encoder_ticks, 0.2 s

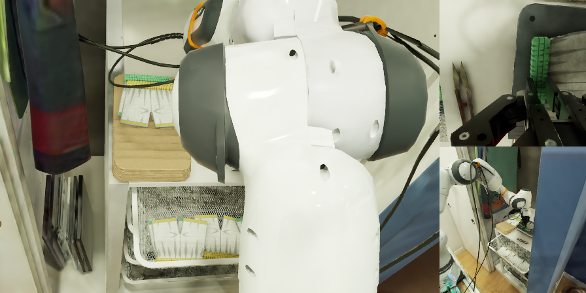R joints 14 36 -22 -105 18 139 68, 641 -79 68, 0 0 -100, 100 8 0, 17. Camera -10 184 885, 55 -22 -81, -9 -98 20
2203,2454,1794,849,2253,3632,2824,17

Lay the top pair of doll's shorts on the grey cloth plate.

2204,2449,1795,845,2252,3631,2825,0
